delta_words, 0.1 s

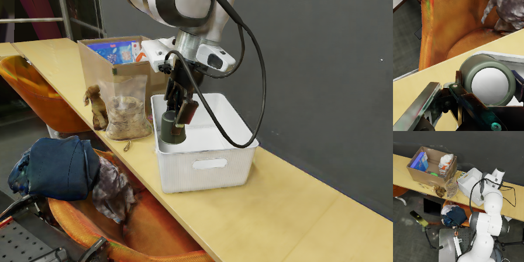R -46 309 513, -26 96 -6, -34 -4 94, 60. Camera 549, 2 54 84, 100 -5 0

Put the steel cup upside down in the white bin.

R right 9 up 3 away 36 tipnear 3 cw 4 close 40
